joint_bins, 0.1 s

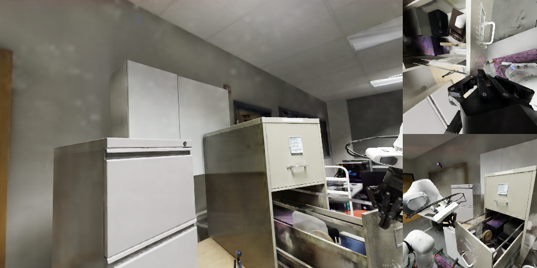R joints 2 -92 -25 -150 -32 84 -83, 145 -205 402, 38 -14 -91, -85 33 -40, 0. Camera 70 536 620, 73 -68 10, -68 -73 -5

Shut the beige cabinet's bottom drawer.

128 131 127 128 128 131 128 0
